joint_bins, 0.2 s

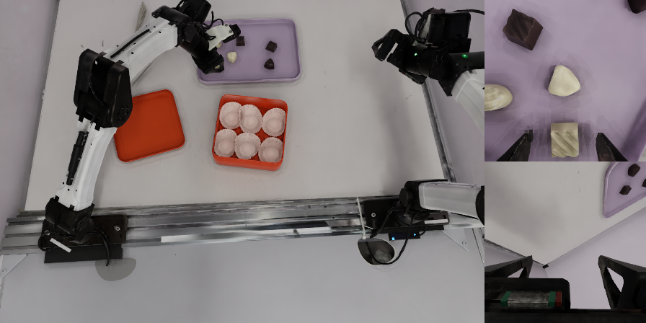R joints 1 71 53 -29 -7 32, 351 -371 184, 67 13 -73, 29 86 42, 90. L joints -32 147 127 -48 14 31, 473 59 26, 18 -39 -90, -91 -41 0, 54. Camera -151 18 890, 34 -2 -94, -6 -100 0

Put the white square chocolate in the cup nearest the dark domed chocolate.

128 128 128 128 128 128 255 128 128 129 127 127 128 138
